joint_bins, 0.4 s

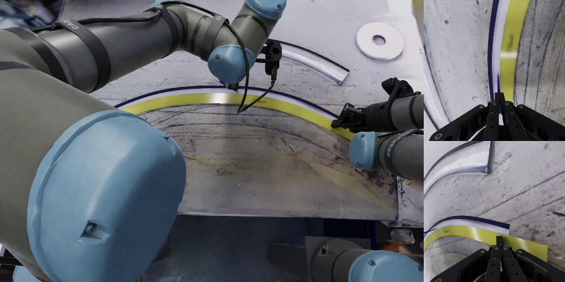R joints -93 -103 -145 -10 119 26, 391 -333 17, 23 45 -86, -38 -77 -50, 0. L joints -115 -116 -100 -58 101 67, 495 -18 56, 0 19 -98, -100 5 1, 5. Camera 75 -4 752, 32 4 -95, 4 -100 -2

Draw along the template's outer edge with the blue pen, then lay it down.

128 128 128 128 128 128 0 133 132 122 129 130 129 0
